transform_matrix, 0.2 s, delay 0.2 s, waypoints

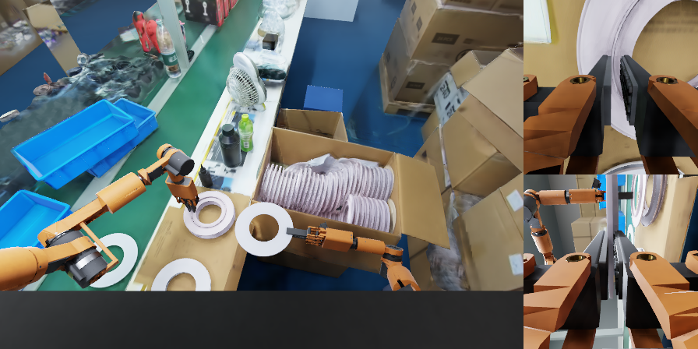R 393 -100 140, 20 98 -4, -2 -4 -100, 4. L 525 268 62, 0 0 -100, -20 -98 0, 7. Base. Camera 59 0 924, 59 0 -81, 0 -100 0
right matrix: 0.980 -0.020 0.199 0.393 -0.199 -0.037 0.979 -0.100 -0.012 -0.999 -0.040 0.140; gripper: 0.004
left matrix: 0.979 -0.202 -0.003 0.525 -0.202 -0.979 -0.003 0.268 -0.002 0.004 -1.000 0.062; gripper: 0.007
base: 0.000 0.000 0.000

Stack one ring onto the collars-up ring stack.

right matrix: 0.980 -0.016 0.199 0.393 -0.199 -0.040 0.979 -0.100 -0.008 -0.999 -0.043 0.140; gripper: 0.000
left matrix: 0.979 -0.204 -0.002 0.527 -0.204 -0.979 -0.003 0.269 -0.001 0.003 -1.000 0.055; gripper: 0.000
